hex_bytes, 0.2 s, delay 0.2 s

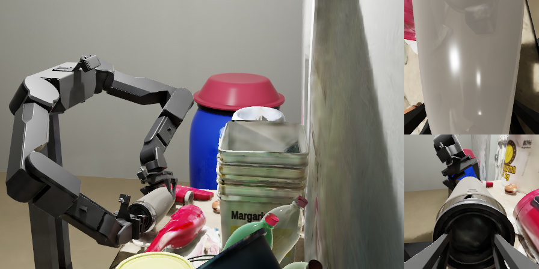R -205 806 1584, 36 12 92, 93 0 -36, 51. L -138 832 1775, 27 78 -56, -83 48 27, 79. Camera 882, 0 31 95, 100 0 0

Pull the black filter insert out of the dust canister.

8077FF8607F27D98041407FE8028058008008009F8
